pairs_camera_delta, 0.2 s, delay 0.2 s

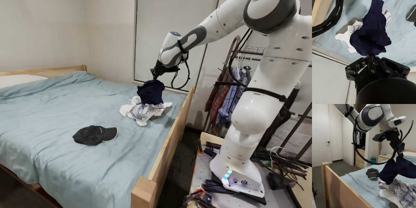R -7 -204 922, -34 54 77, -85 17 -49, 9. Camera 587, 10 -91 -41

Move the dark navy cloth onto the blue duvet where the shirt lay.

position x=-19 y=+29 z=-61 rotation rx=-1.3 ry=-4.0 rz=-3.0 grip=-9
